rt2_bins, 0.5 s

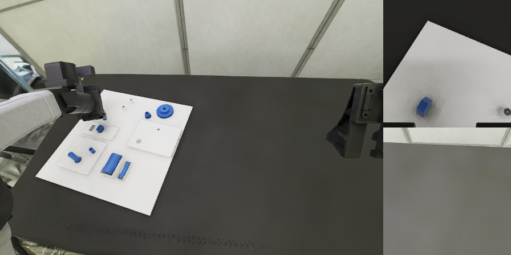R 338 -246 238, 76 1 -65, 2 -100 0, 73. L 543 364 36, 64 13 -76, 20 -98 0, 10. Camera 161 7 526, 57 8 -82, 4 -100 -6

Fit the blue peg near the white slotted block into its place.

0 128 128 128 128 128 128 2 130 127 129 128 127 128 149
